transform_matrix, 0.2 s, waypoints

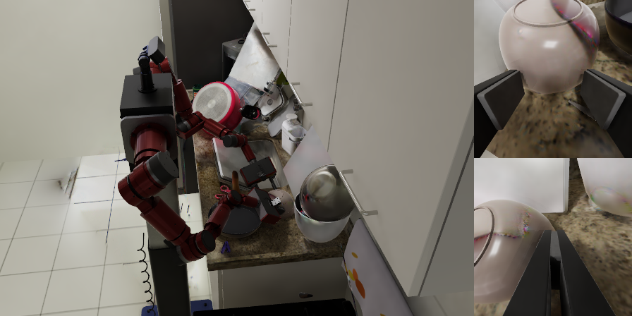R 499 -148 198, 75 29 -59, 21 -96 -20, 0. L 478 8 181, 33 -77 -55, -94 -24 -22, 60. Camera 109 -1553 1459, 12 82 -56, 99 -14 0
right matrix: 0.624 0.209 0.753 0.499 -0.023 -0.958 0.286 -0.148 0.781 -0.196 -0.593 0.198; gripper: 0.000
left matrix: -0.034 -0.945 0.326 0.478 -0.588 -0.244 -0.771 0.008 0.808 -0.218 -0.548 0.181; gripper: 0.060

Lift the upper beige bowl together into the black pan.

right matrix: 0.631 0.216 0.745 0.499 -0.019 -0.956 0.293 -0.145 0.775 -0.199 -0.599 0.198
left matrix: -0.034 -0.945 0.325 0.479 -0.588 -0.244 -0.771 0.006 0.808 -0.217 -0.547 0.181
